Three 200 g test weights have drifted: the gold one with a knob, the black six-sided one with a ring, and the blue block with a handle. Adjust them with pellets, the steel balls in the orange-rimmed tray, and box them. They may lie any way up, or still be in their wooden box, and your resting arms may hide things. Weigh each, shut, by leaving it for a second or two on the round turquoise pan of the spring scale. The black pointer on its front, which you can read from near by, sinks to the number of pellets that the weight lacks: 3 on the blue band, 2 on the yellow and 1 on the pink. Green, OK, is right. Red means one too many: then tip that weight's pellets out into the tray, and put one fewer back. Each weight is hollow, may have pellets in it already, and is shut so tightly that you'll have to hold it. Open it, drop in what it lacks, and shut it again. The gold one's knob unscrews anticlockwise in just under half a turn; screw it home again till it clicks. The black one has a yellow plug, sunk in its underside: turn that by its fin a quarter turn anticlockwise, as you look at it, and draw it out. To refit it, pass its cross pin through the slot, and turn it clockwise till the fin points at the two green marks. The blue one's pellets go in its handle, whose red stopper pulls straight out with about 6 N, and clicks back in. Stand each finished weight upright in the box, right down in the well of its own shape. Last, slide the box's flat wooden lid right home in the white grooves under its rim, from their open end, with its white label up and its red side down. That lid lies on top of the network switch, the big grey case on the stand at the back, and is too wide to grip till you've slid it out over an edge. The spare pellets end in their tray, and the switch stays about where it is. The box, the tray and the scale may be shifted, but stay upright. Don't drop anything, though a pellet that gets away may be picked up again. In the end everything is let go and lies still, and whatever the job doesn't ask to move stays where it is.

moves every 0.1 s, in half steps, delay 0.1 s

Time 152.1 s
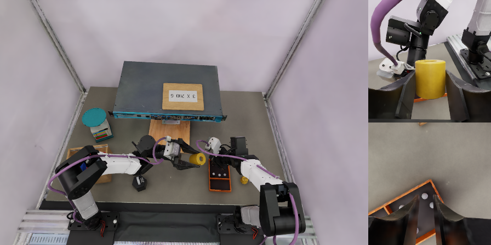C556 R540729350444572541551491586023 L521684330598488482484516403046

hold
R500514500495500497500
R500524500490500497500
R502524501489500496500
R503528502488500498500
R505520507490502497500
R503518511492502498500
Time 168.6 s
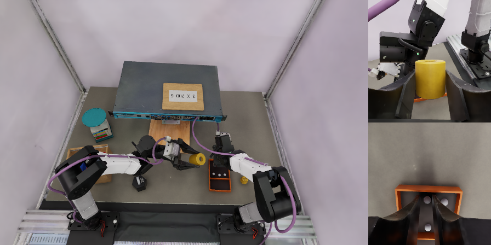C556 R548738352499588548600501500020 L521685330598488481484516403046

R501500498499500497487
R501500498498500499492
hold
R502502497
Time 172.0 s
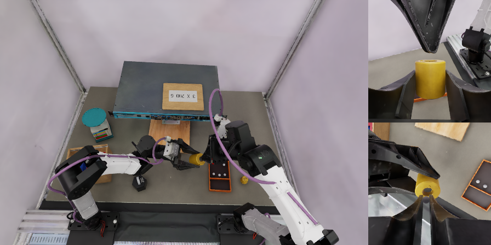C556 R522677331445570545583544533010 L521685330598488481484516403046

R489510508
R490510506
R491512504
R494510503
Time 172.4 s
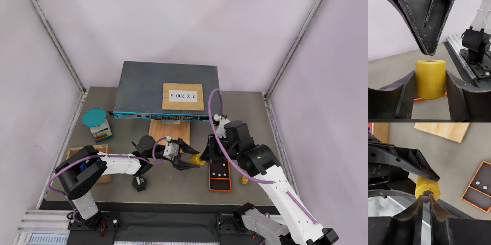C556 R522677331445570546583544533010 L521685330598488481483516403046

R495504502
R495496502
R497494501
hold
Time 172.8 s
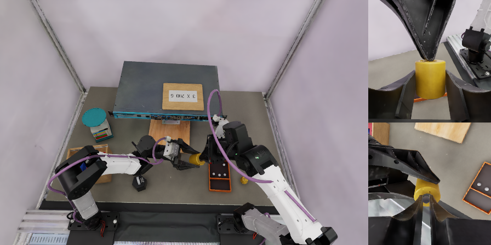C556 R521678332444569546583545533010 L521685330598488481483516403046

hold
hold
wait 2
R501500498499500502509
R501500498497500501509
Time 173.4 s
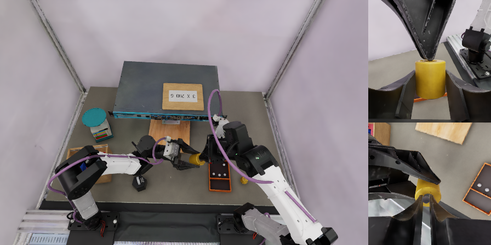C556 R521678332444569546583545533011 L521685330598488481483516403046

R499500497497500501508
hold
hold
hold
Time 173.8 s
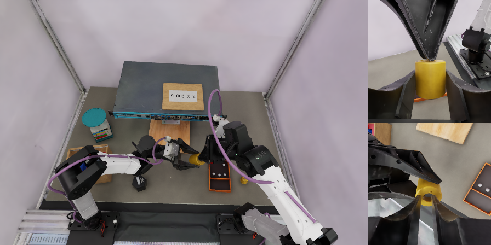C556 R521678332443568546582546533018 L521685330598488481483516403046

hold
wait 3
R515484490499498497500
R528466483501496498500
R545454468502488492500
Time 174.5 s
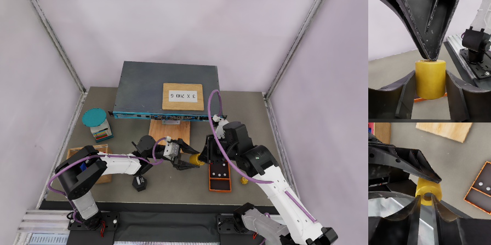C556 R521678331444570545583546532018 L521685330598488481483516403046

R557446459507480488500
R581470440506466476500
R600494427502454467500
R615544438498446458526
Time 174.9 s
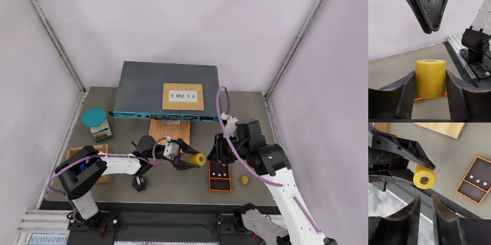C556 R530671327445572543583541537018 L521685330598488481483516403046

R614580451496436454526
R602612472493430450519
R591632489491426447500
R586642502491426447500
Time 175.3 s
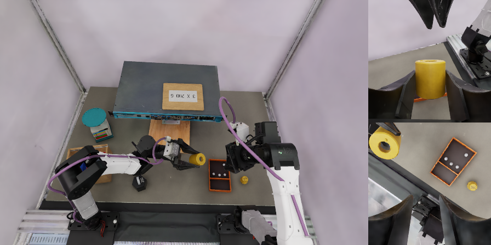C556 R548681323455583532582524553044 L521685330598488481483516403046

R592638515496430445500
R603636525501432444500
R606632531507432442500
R601630533509428439500
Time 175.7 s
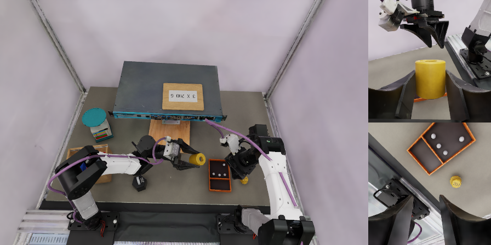C556 R559702324468594512565513575044 L521685330598488481483516403046

R595630534510428437500
R578608532511434442500
R566590530511440447500
R545552527511458463500
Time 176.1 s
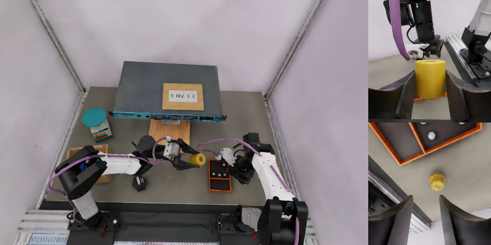C556 R570722326489599506542499591044 L521685330598488481483516403046

R531526519509472475500
R520508513506486485500
R514506503501490489500
R510506494498494492500
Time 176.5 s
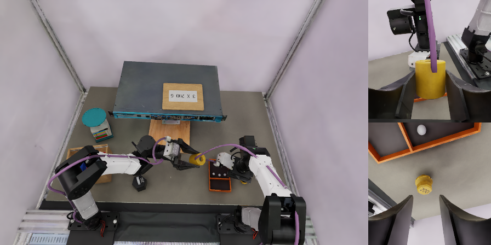C556 R573726330498599511530490595044 L521685330598488481483516403046

R508506490495494493500
R506506490494496494500
R503504490495496497500
R502504492
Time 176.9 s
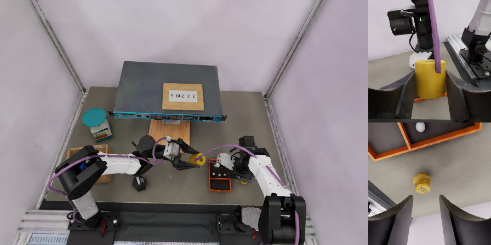C556 R574726330501599511527489596044 L521685330598488481483516403046

R499504493
R498502495
R500500496
R500500496
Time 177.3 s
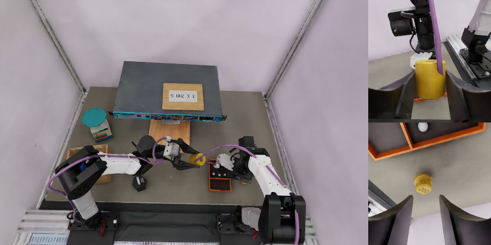C556 R574727329501600510526490596044 L521685330598488481483516403046

R500500496
hold
hold
hold
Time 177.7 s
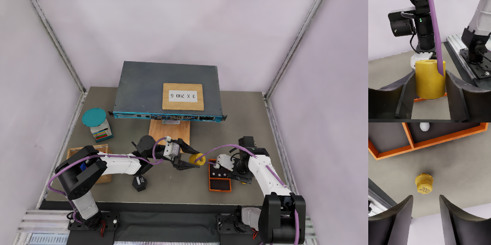C556 R574727329501600509526491596044 L521685330598488481483516403046

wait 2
R500510500
R500520500
R500520500
R502520505498500499500
R501518514498500499500
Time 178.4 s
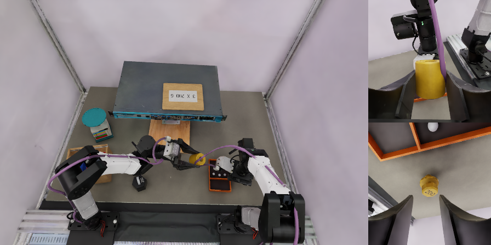C556 R574729327501600506526494596044 L521685330598488481483516403046

R501518514496500500500
R501518514496500500500
R501516514496500500500
R500514516496498500500
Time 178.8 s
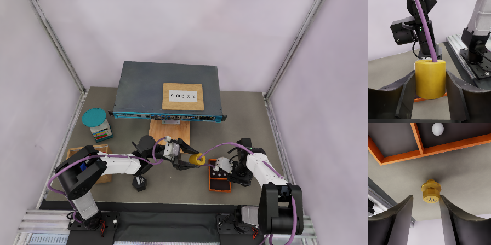C556 R574733326501600500526500597044 L521685330598488481483516403046

R499510518
R500502521
R501494523507500499500
R501492523509500500500
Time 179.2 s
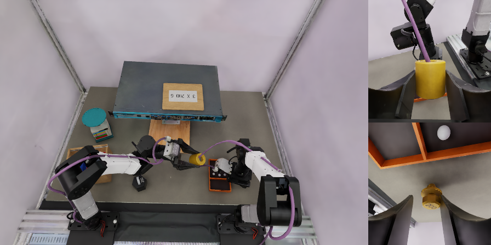C556 R574735325501600495526505597044 L521685330598488481483516403046

R501492523509500500500
R501492523509500500500
R499492522507500499500
R500492521507500499500
R500494516
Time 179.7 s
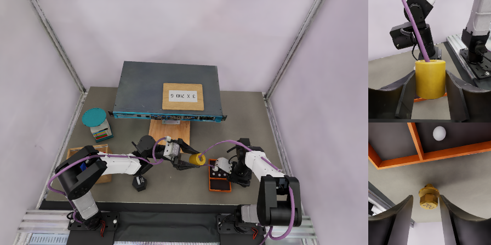C556 R574735327501600497525503597044 L521685330598488481483516403046

R501498507
hold
hold
hold
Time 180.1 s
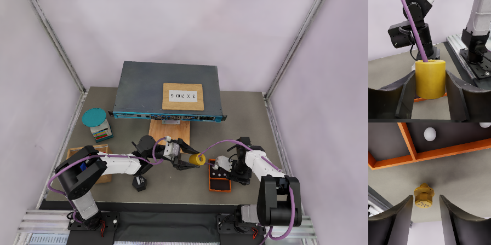C556 R575734328501600499525501597044 L521685330598488481483516403046

R501500498500502500460
R501500498500500500460
R501500498500500500468
R499500497500500500475
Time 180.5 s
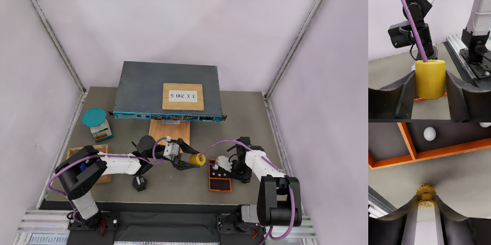C556 R575734328501600499525500597026 L521685330598488481483516403046

R499500497499500502475
R499500497500500500475
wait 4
R501472498501496503490
R501444498504490505490
R498416499515472510490
R495402497523454517490
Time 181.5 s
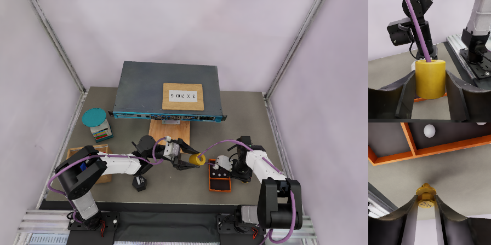C556 R575730329501600502523498597026 L521685330598488481483516403046

R484398484527436522490
R470400476528422524490
R442394477530418524490
R420388479530416524490
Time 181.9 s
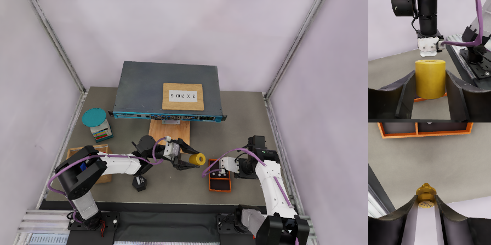C556 R575714329493598519499480598026 L521685330598488481483516403046

R396386481528424520490
R383388481524430515490
R377392478518436512490
R386392475517446511490
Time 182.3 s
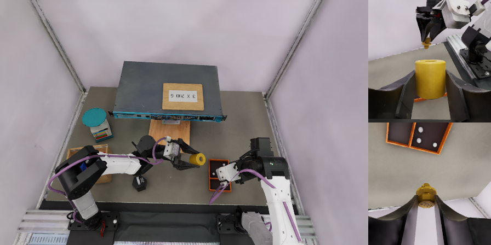C556 R562695327478592533465461585026 L521685330598488481483516403046

R399390476516452513490
R409388475516454516490
R416408483514454517490
R414430491512452516490
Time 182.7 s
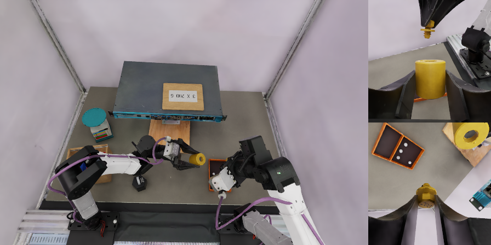C556 R545676324462585535444448565026 L521685330598488481483516403046

R410466501507456513490
R409484507503458511490
R417496513504466509490
R422498521506474510490
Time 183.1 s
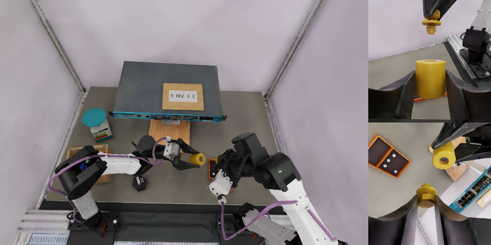C556 R535671322453584528434445551026 L521685330598488481483516403046

R433504522508482511490
R444514522506490510490
R461516517502494508490
R472512514501498507490
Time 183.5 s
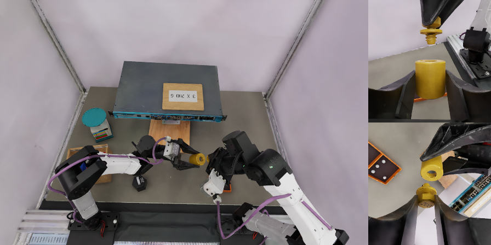C556 R528672323449582526430443543026 L521685330598488481483516403046

R479504513501500507490
R481504510501500507490
R483506509
R483508509
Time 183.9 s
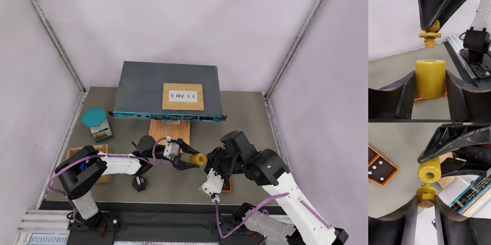C556 R527672324448581526431442542026 L521685330598488481483516403046

R484506507
R486502504
R490500501
R495502497
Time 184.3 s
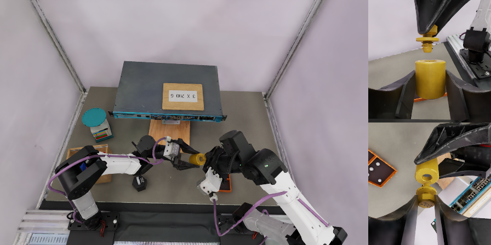C556 R525673326447580527432440543026 L521685330598488481483516403046

R497502496
R500502496
hold
hold
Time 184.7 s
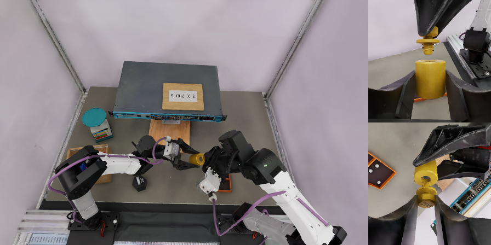C556 R525673325446580526432440543026 L521685330598488481483516403046

hold
R498504499
R497508498
R494512499
R495512502
R494510506
R495508509
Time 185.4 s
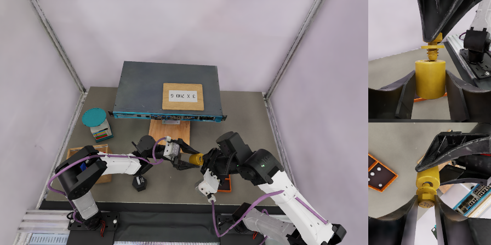C556 R523675324446581524431441543026 L521685330597488481483516403046

R497504510
R501502507
R503500506
R503500506
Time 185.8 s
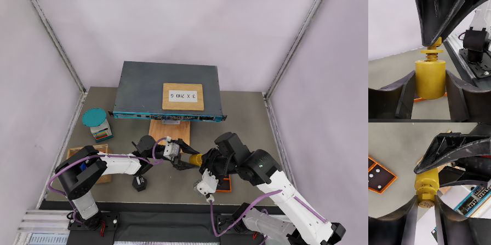C556 R522676325445580524432441543026 L521685329597488481483516403046

R503500506
R503500506
R503500506
R504500505
R503500504
hold
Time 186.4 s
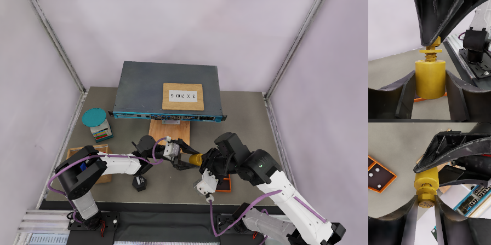C556 R523676325446580525432441543026 L521685329597488481483516403046

hold
hold
hold
R498502499
